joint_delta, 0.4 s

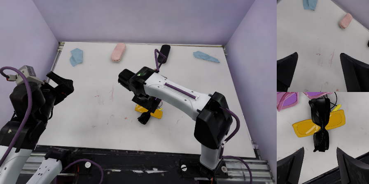R joints 50 112 96 -76 23 83, 255 -47 113, 27 -26 -93, -54 -84 8, 64. L joints -7 38 43 -27 -18 -35, 267 307 250, 92 20 -35, 34 -83 44, 85. Camera -46 -12 778, 49 1 -87, 3 -100 0

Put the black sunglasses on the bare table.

R512464363623414507499
